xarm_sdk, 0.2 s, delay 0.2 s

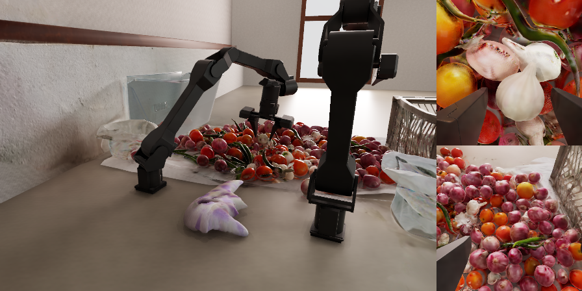R 354 -234 279, 77 -2 -63, -2 -100 1, 86. L 411 45 69, 11 15 -98, 6 -99 -14, 50. Camera -566 -258 354, 85 42 -30, 45 -90 0
right.set_servo_cartesian([354.1, -233.6, 278.7, 179.0, -50.6, -0.3])
right.set_gripper_position(850)
left.set_servo_cartesian([411.5, 45.3, 68.9, -172.0, -6.7, 2.7])
left.set_gripper_position(492)

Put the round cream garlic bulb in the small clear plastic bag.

right.set_servo_cartesian([354.2, -233.6, 278.7, 179.1, -50.6, -0.4])
left.set_servo_cartesian([411.3, 45.3, 69.5, -172.1, -6.8, 2.4])
left.set_gripper_position(236)
